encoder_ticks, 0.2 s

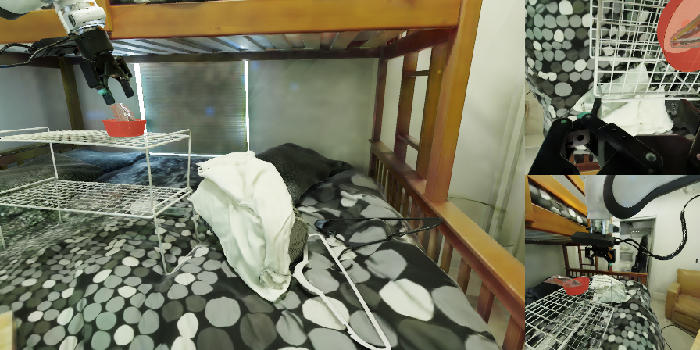R joints 38 -6 12 -111 -17 111 100, 416 383 456, 29 -10 -95, 69 71 13, 88. Camera 224 -469 501, 57 76 -30, 80 -60 -1
2477,1978,2179,791,1850,3306,3183,88

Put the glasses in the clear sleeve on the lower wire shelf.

2527,2099,2215,936,1761,3301,3380,88
